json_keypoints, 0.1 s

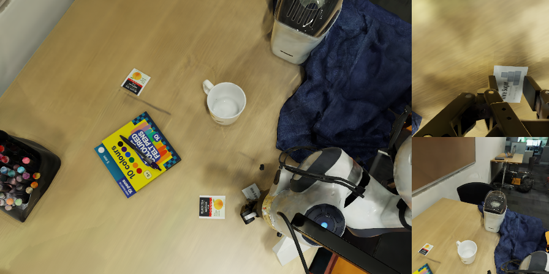R 482 275 28, 26 -13 -96, 51 86 2, 35. Camera 538 436 980, 13 -24 -96, -88 -47 0
{"arm": {"points": [451.6, 290.6, 143.2, 468.3, 251.7, 27.7, 496.5, 298.7, 29.0]}}

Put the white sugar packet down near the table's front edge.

{"arm": {"points": [413.9, 301.8, 154.8, 443.8, 280.1, 40.2, 451.4, 298.8, 40.4]}}
